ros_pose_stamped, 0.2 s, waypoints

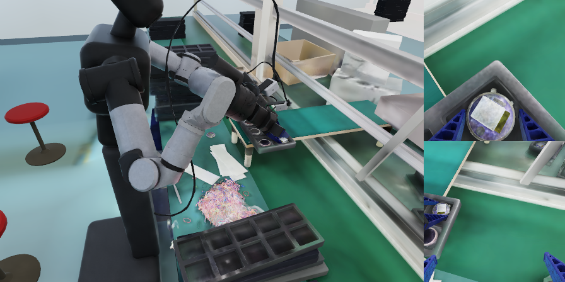R 441 -313 346, 79 22 -57, 28 -96 2, 103. L 576 -134 160, 59 -44 -67, -60 -80 0, 52. Camera 94 -951 787, 18 80 -58, 97 -22 0
right_pose: {position: {x: 0.4407, y: -0.3128, z: 0.3459}, orientation: {x: -0.877, y: -0.131, z: -0.459, w: 0.057}}
right_gripper: {position: 0.1034}
left_pose: {position: {x: 0.5758, y: -0.1340, z: 0.1595}, orientation: {x: 0.868, y: -0.288, z: 0.383, w: 0.129}}
left_gripper: {position: 0.0524}

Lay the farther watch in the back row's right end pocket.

left_pose: {position: {x: 0.5757, y: -0.1339, z: 0.1594}, orientation: {x: 0.869, y: -0.288, z: 0.382, w: 0.129}}
left_gripper: {position: 0.0599}
